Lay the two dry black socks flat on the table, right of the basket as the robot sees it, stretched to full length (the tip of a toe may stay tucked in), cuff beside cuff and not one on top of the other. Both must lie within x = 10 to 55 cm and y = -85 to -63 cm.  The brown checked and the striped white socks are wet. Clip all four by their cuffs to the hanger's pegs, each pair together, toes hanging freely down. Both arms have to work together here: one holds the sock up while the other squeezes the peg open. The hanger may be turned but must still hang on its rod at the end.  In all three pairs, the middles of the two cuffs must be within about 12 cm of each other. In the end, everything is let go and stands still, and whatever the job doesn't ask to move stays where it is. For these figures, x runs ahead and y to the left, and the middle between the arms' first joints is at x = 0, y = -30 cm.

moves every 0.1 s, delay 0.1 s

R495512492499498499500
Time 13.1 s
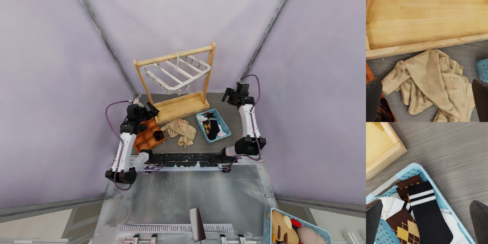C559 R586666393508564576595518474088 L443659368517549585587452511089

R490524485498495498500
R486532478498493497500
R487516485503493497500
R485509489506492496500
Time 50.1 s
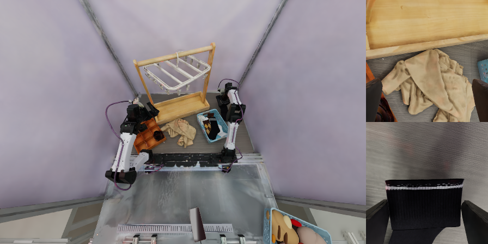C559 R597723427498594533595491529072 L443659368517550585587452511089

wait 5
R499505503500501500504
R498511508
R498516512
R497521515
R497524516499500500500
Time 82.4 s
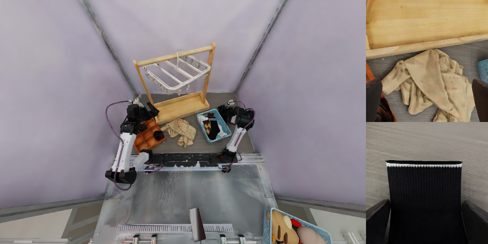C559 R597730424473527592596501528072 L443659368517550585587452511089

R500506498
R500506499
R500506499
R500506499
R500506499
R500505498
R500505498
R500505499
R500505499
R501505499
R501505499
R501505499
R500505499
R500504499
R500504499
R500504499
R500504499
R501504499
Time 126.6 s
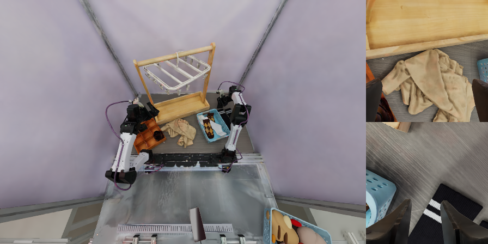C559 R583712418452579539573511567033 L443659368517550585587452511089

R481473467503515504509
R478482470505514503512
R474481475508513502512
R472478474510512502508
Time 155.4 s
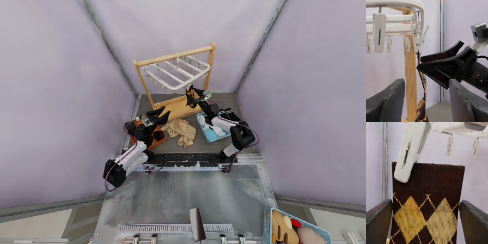C559 R510637397441447561576490564067 L472633351556436553568498427043

hold
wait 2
R500501500500500500514
R500501500500500500509
R500500501500500500507
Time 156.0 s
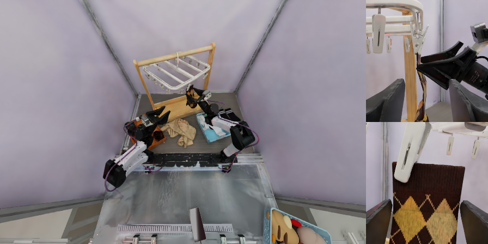C559 R509638397440447560575489565078 L472633351556436553568498427043

R501500501
R502499502
R502499502
R502500502
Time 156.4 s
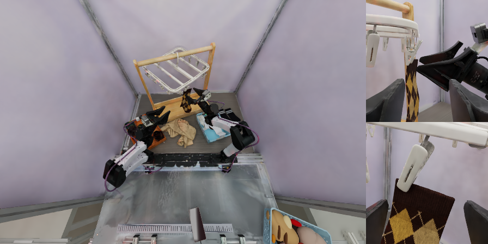C559 R509638396440447560575489566077 L472633351556436553568498427043

R503500501
R503501500
R511507492
R519513483
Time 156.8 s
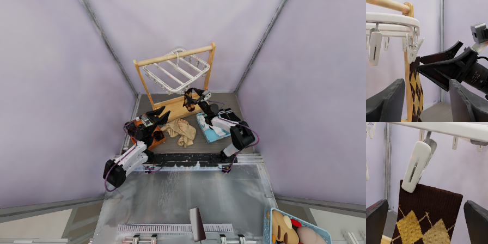C559 R509639396440448560575489566077 L472633351556436553568498427043

R528517475499501500500
R534508469
R531496474504502502500
R531500480501504501500
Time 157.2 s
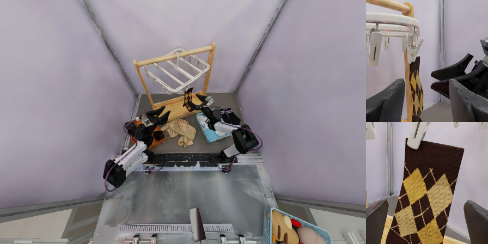C559 R515648390439452563575491566077 L472633351556436553568498427043

R530510486497505499500
R531518490494506498500
R533525494490507496500
R533531496486508495500
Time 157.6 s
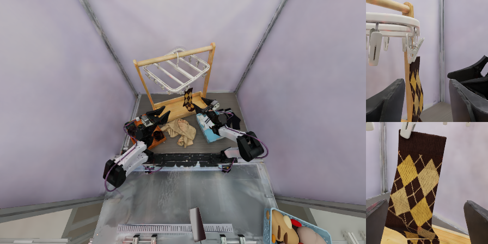C559 R526651384443453567578492562077 L472633351556436553568498427043

R533535498484508494500
R533539499482509494505
R532544502481509493505
R529545502481508493500
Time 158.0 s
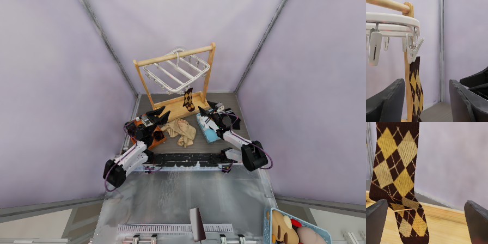C559 R536658382447463577583496555081 L472633351556436553568498427043

R529548504480509493500
R528549505479509493500
R524544505481508494500
R524546507480509493500
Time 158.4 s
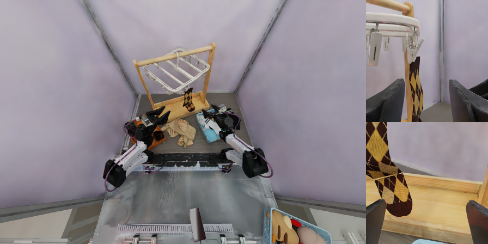C559 R545669383454479586588500547081 L472633351556436553568498427043

R524547508479510492500
R520540506483509493500
R524540508482511492500
R526540510483512492500
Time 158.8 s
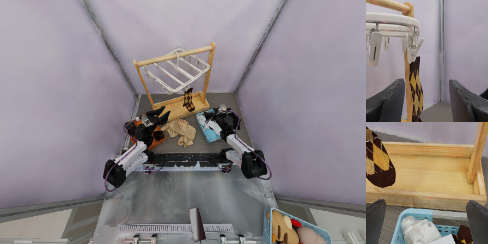C559 R550681384459497591591503542081 L472633351556436553568498427043

R525533510485511492500
R526533511485511492500
R527530512485512492500
R524520512489510493500
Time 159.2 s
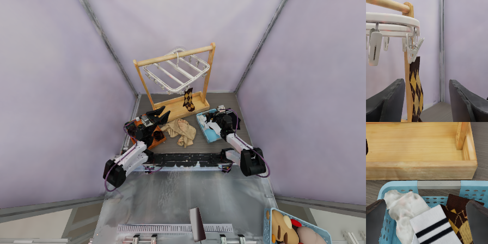C559 R556694385467516593595505532081 L472633351556436553568498427043

R524523514488511492500
R525525514487511491500
R521518513490509492500
R519519513492509493500
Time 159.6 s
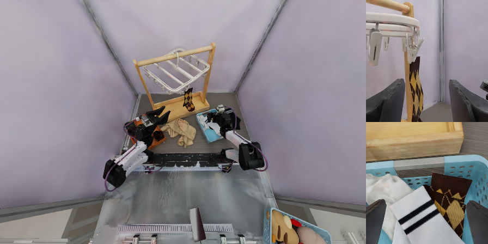C559 R561705388477532592597503523081 L472633351556436553568498427043

R515516513494507494500
R513516515495507494500
R510506514498505495500
R508499515502504496500
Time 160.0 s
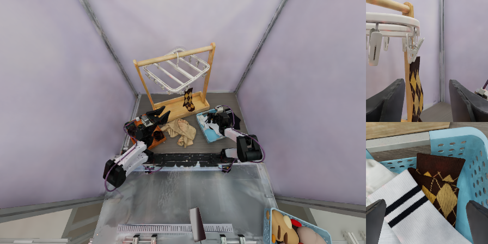C559 R564714388482542589598502518081 L472633351556436553568498427043

R507494516504504497500
R506494517504503497500
R505493517504503497500
R503490518505503497500
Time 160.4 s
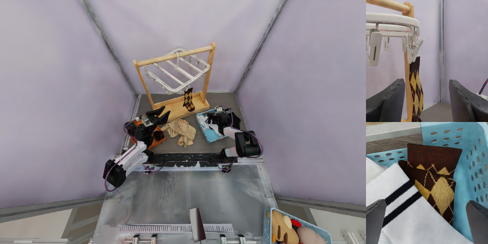C559 R565719389486546588599501516081 L472632351556436553568499427043

R503489518506502497500
R501490517506502498500
R500490516505501498500
R500488515506501498500
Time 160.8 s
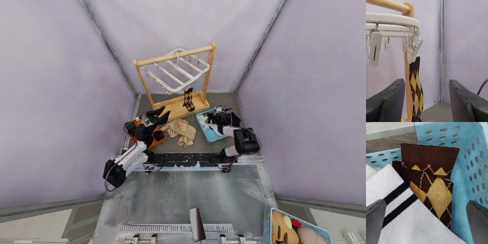C559 R566722390488548587599500514081 L472632351556436553568499427043

R500485514506501498500
R500483513506501499500
R500483513506501499500
R500484512506500499500
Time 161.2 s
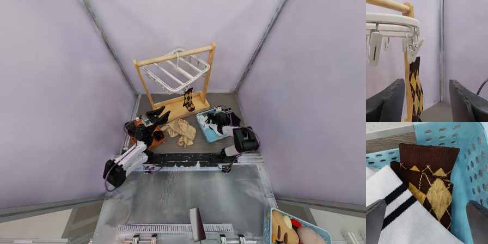C559 R566722391489548587599499513081 L472632351556436553568499427043

R500484512506500499500
R500486511505500499500
R500491507503500499500
R500496503
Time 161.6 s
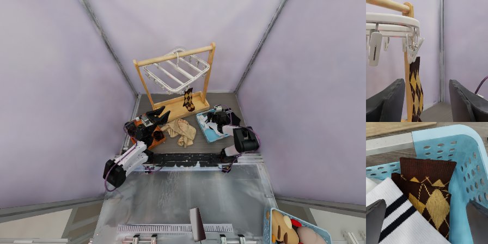C559 R566718394489543590599499513081 L472632351556436553568499427043

hold
hold
hold
hold
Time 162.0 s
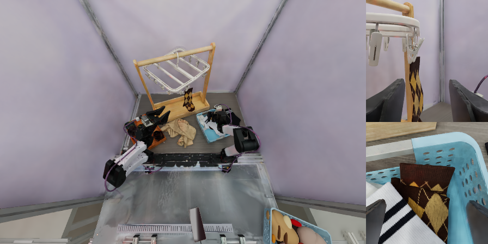C559 R566718394489543590599498513081 L472632351556436553568499427043

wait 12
R501493500498507503494
R501486500496514507494
R502478502495520510489
R504473502495524512491
R508477500493527513489
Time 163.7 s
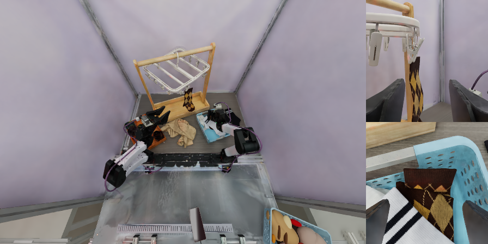C559 R564712396497545589600504502069 L472632351556436553568499427043

R510486497491528513490
R512494495490529513489
R513498495490529513492
R513502496490529513491
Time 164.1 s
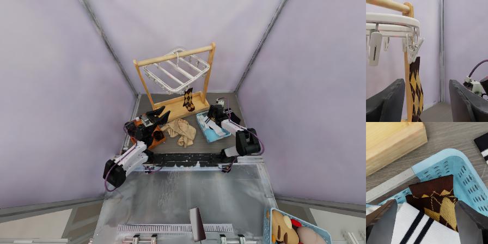C559 R564706397510550586597514481057 L472632351556436553568499427043

R513507497489529512494
R513511496489528512492
R513512496489528512495
R514511495490528512491
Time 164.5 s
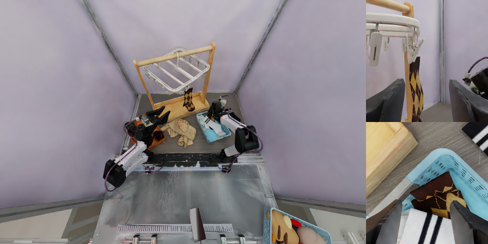C559 R566705398524560577586524454046 L472632351556436553568499427043

R513510496490529512494
R514510496490529511491
R515510495490529511495
R516510494490529511492
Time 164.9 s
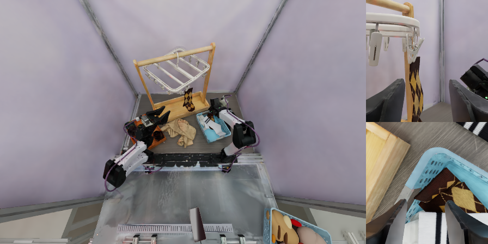C559 R566706400532567567572529437037 L472632351556436553568499427043

R517510493490530510495
R518510493489530510491
R519510493489530510494
R520516492489530509494
